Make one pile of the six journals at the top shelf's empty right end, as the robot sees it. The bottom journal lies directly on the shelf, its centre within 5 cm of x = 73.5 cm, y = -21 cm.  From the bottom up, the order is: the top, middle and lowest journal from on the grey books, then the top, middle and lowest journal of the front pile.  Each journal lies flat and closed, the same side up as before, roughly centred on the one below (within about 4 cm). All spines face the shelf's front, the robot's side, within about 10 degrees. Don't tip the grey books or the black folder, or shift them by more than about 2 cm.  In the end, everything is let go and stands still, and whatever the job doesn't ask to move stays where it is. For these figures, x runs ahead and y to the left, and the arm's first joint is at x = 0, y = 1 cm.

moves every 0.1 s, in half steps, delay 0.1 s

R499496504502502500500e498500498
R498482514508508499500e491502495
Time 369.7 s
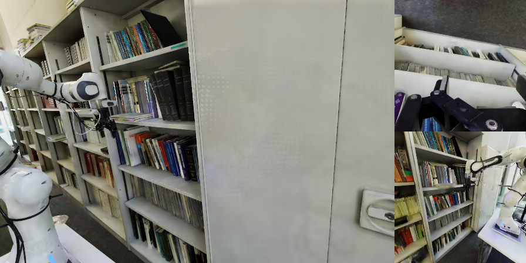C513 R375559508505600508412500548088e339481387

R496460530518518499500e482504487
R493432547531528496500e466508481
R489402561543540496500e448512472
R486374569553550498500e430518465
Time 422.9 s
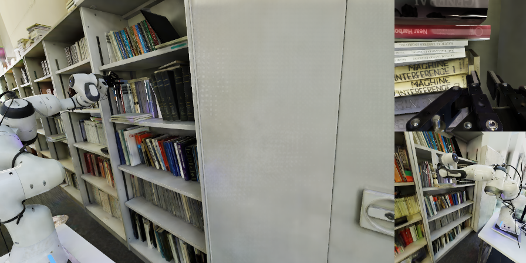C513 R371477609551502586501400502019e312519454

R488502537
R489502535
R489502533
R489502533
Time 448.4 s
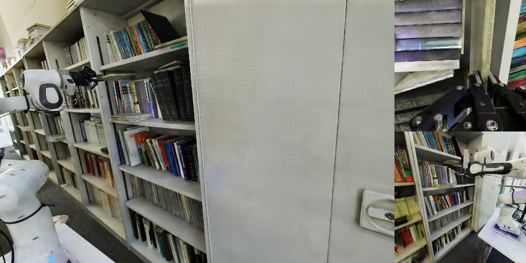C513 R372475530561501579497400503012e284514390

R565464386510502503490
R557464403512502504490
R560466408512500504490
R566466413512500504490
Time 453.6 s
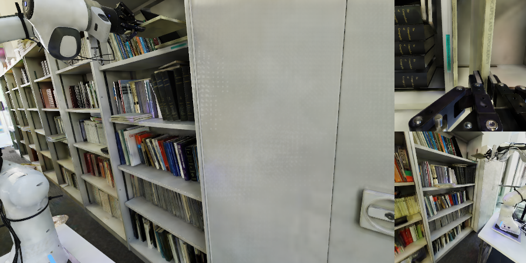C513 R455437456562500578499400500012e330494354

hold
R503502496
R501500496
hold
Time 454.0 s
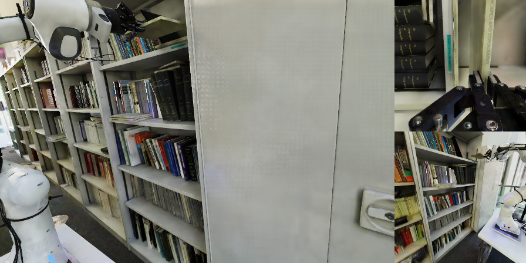C513 R456438456562500578500400500012e331494354

hold
hold
hold
hold
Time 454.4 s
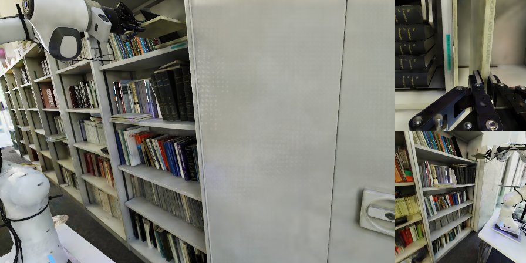C513 R455438456562499578499400500012e331494353

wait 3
R513504518
R527508538
R544514561
R559516578
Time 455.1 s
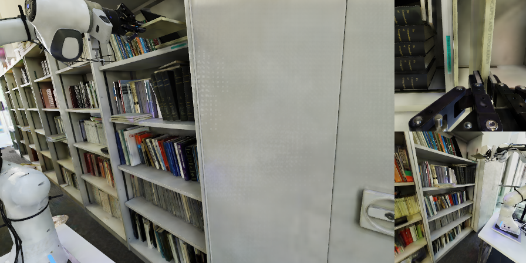C513 R457439459562499578499400499012e333493354

R560512574
R564506576
R566500574
R560494561
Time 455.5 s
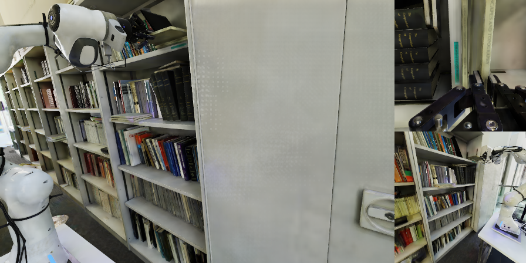C513 R463443470562500578501400499012e341489359

R558492559
R558492557
R558492557
R558494557
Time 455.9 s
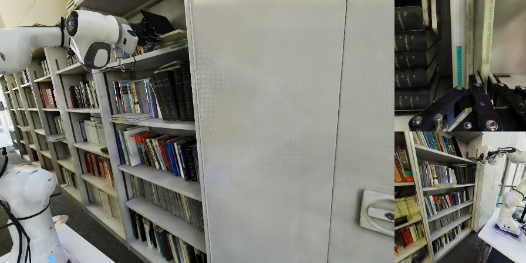C513 R470444479562500579500400499012e349486364

R553492550
R548494546
R543494537
R540494532
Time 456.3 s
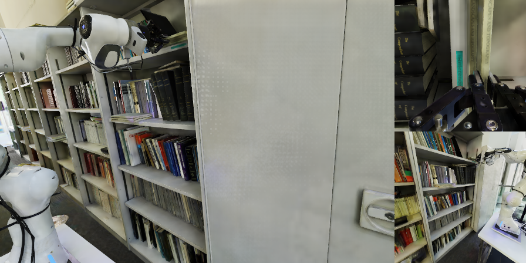C513 R475444485562499579500400499012e355484369

R538494530
R536494530
R536494530
R536494532
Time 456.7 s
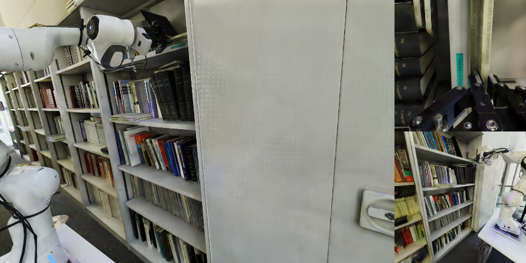C513 R478444488562499579500400499012e358483373

R531494525
R524494518
R519494511
R515494508
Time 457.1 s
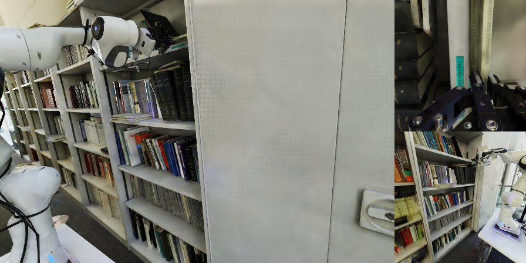C513 R480444491562499578500400499012e360483375

R512494504
R508494499
R508496499498500500517
R506496499498500500517
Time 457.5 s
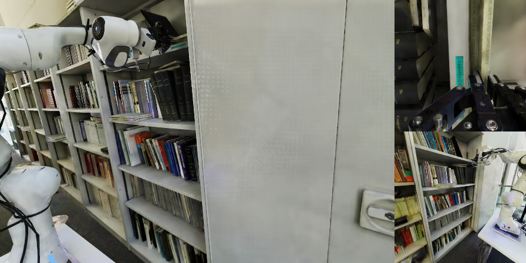C513 R480444491562499578500400499012e360483376

R506496499498500500517
R506502501496500499509
R508510503
R507512505
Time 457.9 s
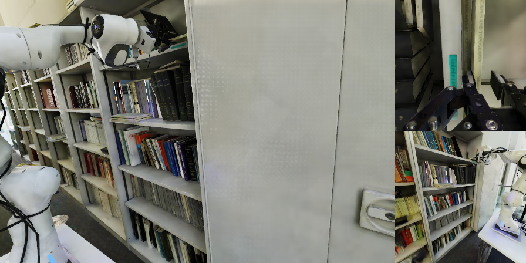C513 R480442490562498578499400498029e360483376

R506512503
R506510501
R504508501
R502506500
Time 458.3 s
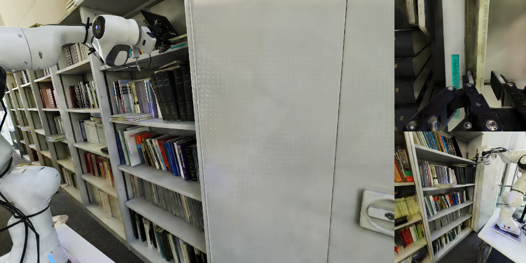C513 R481443491562499578499400499029e359482377

R500506502
R484506484
R469506463
R451506448
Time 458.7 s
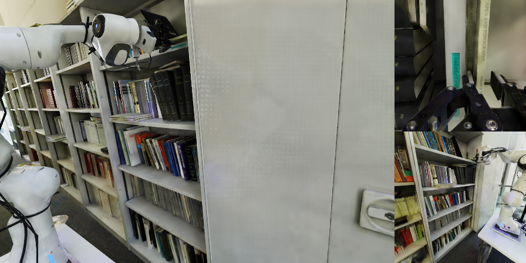C513 R481443490563500578499400501029e357482376

R430502439
R411500459504496503500
R398498479504494503500
R390502506
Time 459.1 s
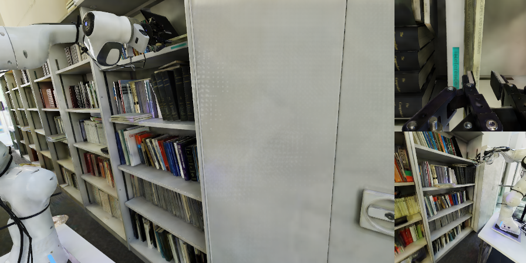C513 R473442484563500578499400501029e351483373

R389506524
R394510533
R400514536
R404516536
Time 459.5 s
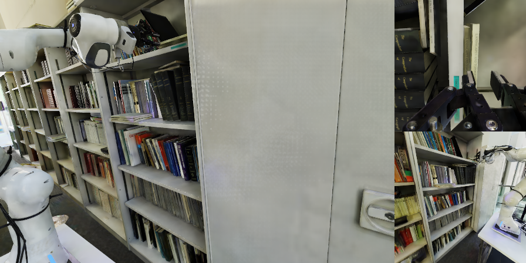C513 R459443491561502580500400502029e343483372

R406516537
R428510520
R430510520
R428512522
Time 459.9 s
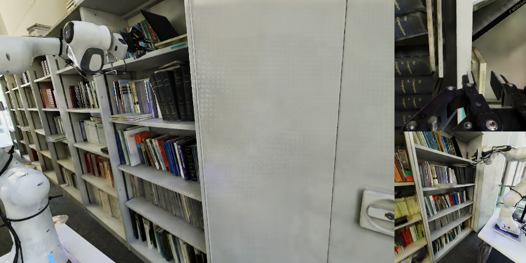C513 R449447499560503580501400502029e337483375

R417514530505502497500
R428508520505502497500
R426510521505502495500
R424510523505502495500
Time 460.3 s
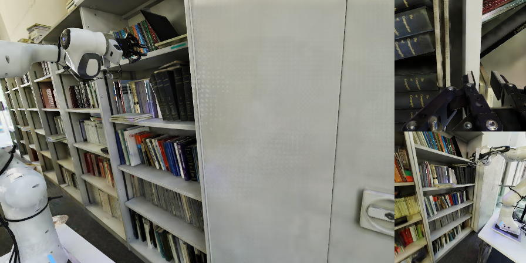C513 R441450506560503580502400503029e333483378

R416512532507502495500
R428506522507502495500
R426506521507502495500
R424508523507502495500
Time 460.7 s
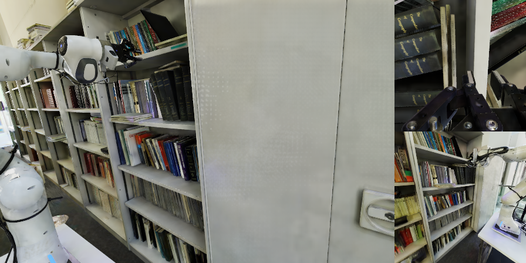C513 R433454513559504580502400503029e329484381

R415510530507502495500
R428504520507502495500
R426504521507502493500
R424504523507502493500
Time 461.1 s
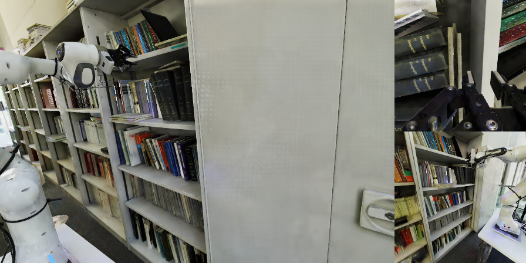C513 R424458521559504581502400503029e324484385

R412508531507502493500
R426502519509502495500
R424504521509502495500
R422504523509502495500
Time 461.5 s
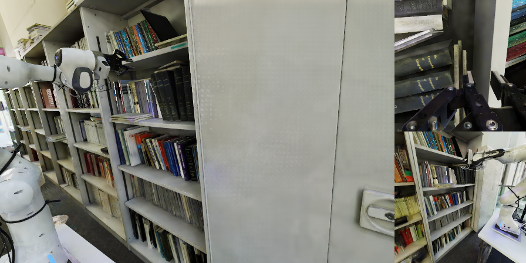C513 R416461528558504581502400503029e320486390

R412506531509502493500
R424500519509502493500
R422500523509502493500
R420500524509502493500
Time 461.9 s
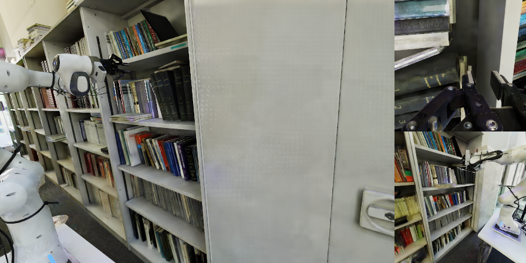C513 R407465534558504581502400503029e314488394

R412502533509502493500
R423494525509502493500
R423492529509502493500
R420492533509502493500
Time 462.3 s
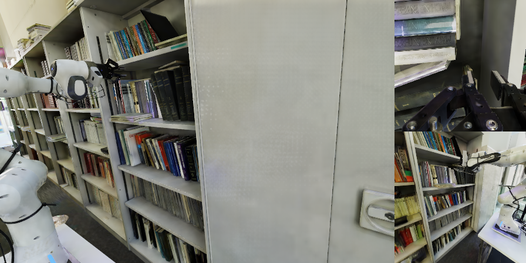C513 R399469541558504581502400503029e308491399

R411496541507502493500
R423494531507502493500
R422498535505502493500
R421500541505500493500
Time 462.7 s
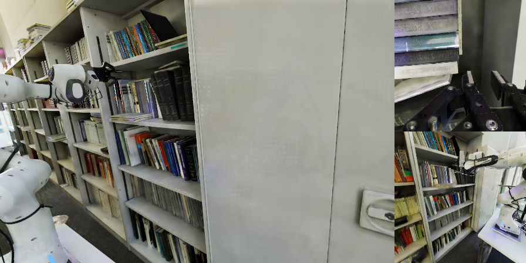C513 R391472547558502581501400502029e303495404

R413502552505500495500
R427498540505500495500
R432498549505502495500
R437498557507502495500
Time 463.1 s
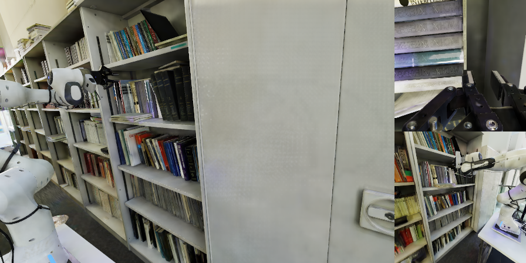C513 R383475555557503582502400502029e298500410

R435500571507500493500
R443496556505500493500
R452496566505500493500
R457494572505500495500
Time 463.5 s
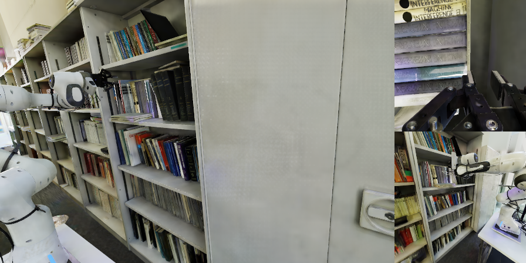C513 R378478564557502582501400502029e296504418

R457494589505500495500
R461492571505500495500
R467492576505500493500
R472494583505500493500
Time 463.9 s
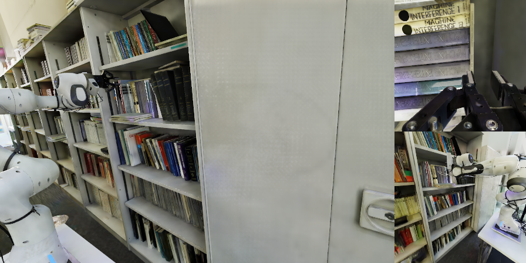C513 R377479574557503582502400502029e297508427

R473494597505498495500
R474492579505498495500
R476494583503498492495
R475494589503498492495
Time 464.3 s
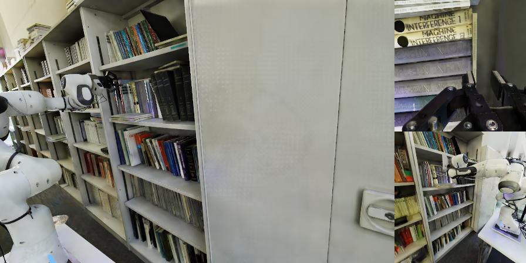C513 R379479585557503582502400502028e301512437

R471496597503498494500
R470496580503498494500
R475498575503498492500
R474500567503498492500
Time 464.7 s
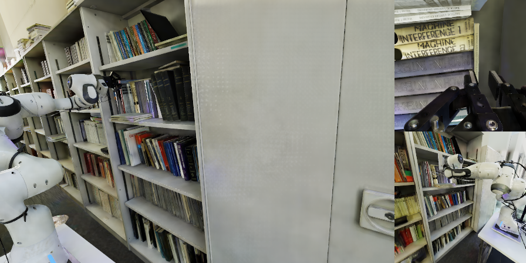C513 R380479595557503582503400502023e305515445

R474500563503496492500
R473500557503496492500
R475500549503496494500
R475500543503498494500
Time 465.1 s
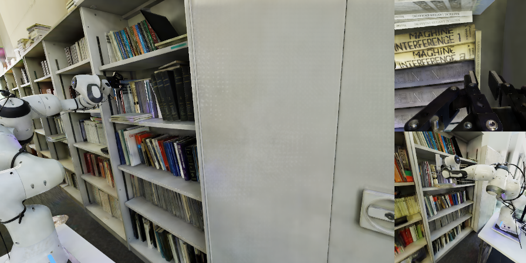C513 R382479602557503582502400502023e310518451

R474502539503498494500
R472502536503498494500
R472506536501496494500
R473506534501496494500
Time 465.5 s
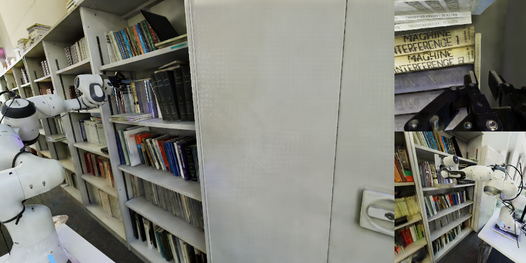C513 R384479605557503582503400502023e313519454

R473506532501496494500
R470504526501498494500
R467504521503498494500
R463506519503498494500
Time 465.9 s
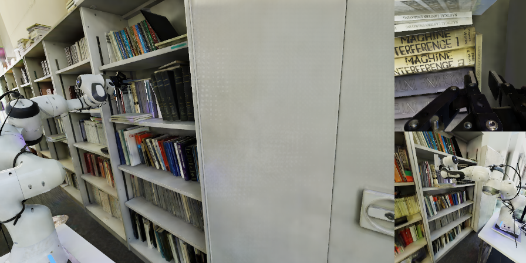C513 R385479607557503582503400502023e314520456

R463508517503498494500
R465508517501498494500
R470506514501498494500
R481502507501500494500
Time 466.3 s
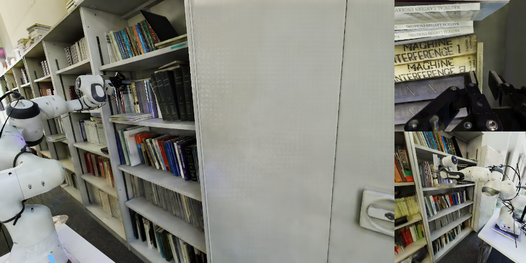C513 R381480609556502583502400502023e314521456

R494498501
R503492496
R505490495
R505492495
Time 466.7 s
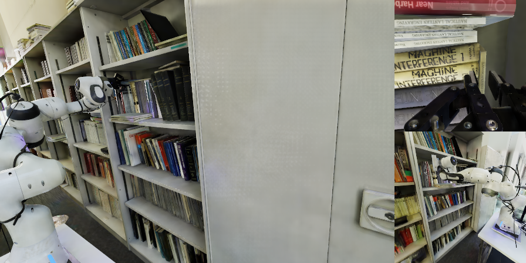C513 R380480609557501582500400501023e314522457

R503496496
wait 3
R505500507
R512500516
R515500522
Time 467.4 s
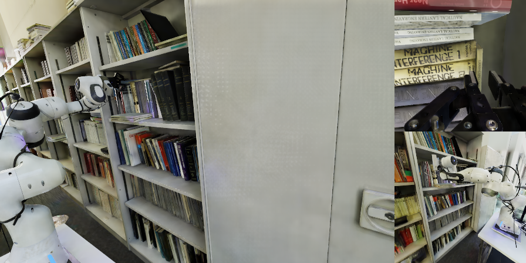C513 R381479609557500582500400501023e315522457

R516502529
R513504532
R511504532
R504504527
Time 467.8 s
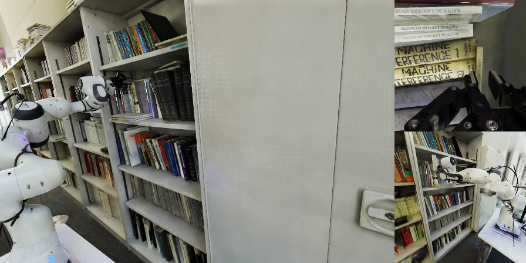C513 R384479611557499582499400500023e318523460

R499504520
R496506514497498504476
R492506511495498503476
R495508509495498503479
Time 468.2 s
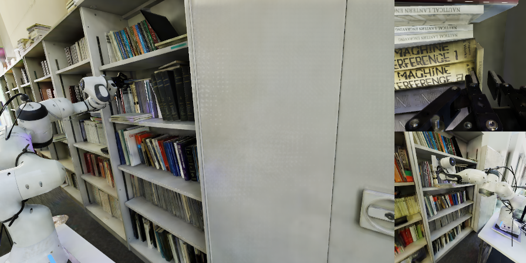C513 R384479613557499582498400499011e320524461

R495506507497498504489
R499504504498498502495
R500504502498500502495
R502504502498500502495
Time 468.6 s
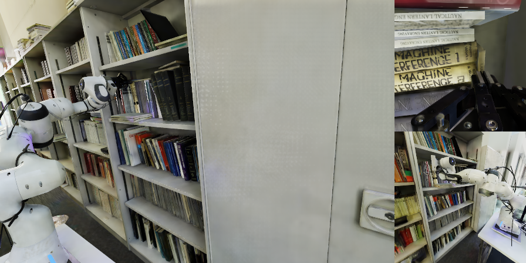C513 R384479614556499583499400500005e320524461

R502504500
hold
hold
hold
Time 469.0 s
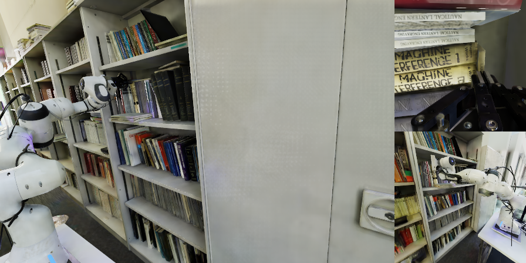C513 R384479614557500583499400500005e320524461

R496504489
R489502480
R482502471
R475502464
R477502466500500502518
R482502469500500500518
R489502476502500500517
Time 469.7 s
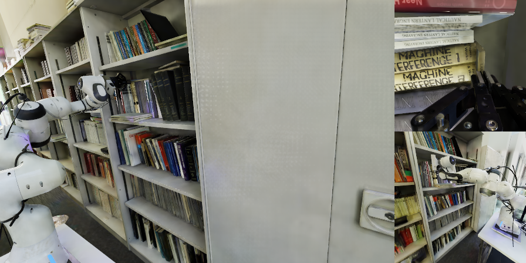C513 R381480612556502583501400502015e318523459

R497498477502502498507
R501492480
R503488480
R498488484
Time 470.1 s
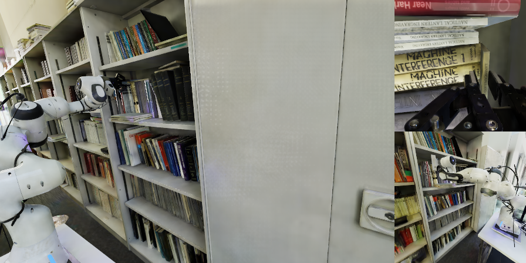C513 R381481611556503583502400502022e316522458

R498490488
R497494493
R498496498
hold
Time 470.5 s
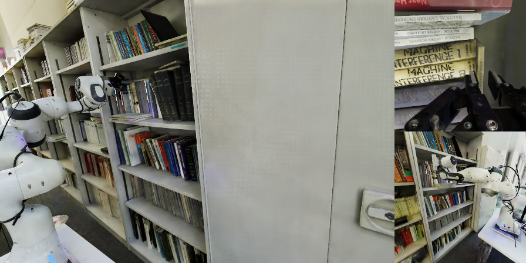C513 R380479609557501582501400501022e314522457

R492498487
R482500471
R484502457
R489504452
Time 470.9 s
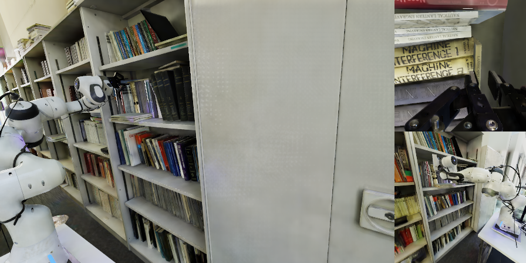C513 R379478606557500582499400500022e312521455

R520504448
R546504448498502502500
R546504460
R547504467
